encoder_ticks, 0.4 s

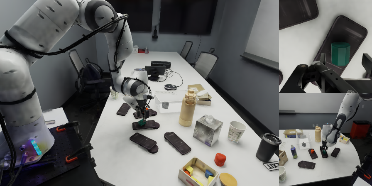R joints 0 47 5 -116 -18 166 20, 578 68 68, 7 0 -100, 1 100 0, 68. Camera 83 -608 653, 52 74 -43, 83 -56 3
2044,2586,2103,733,1839,3940,2281,68

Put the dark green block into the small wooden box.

2049,2619,2094,752,1832,3966,2282,68
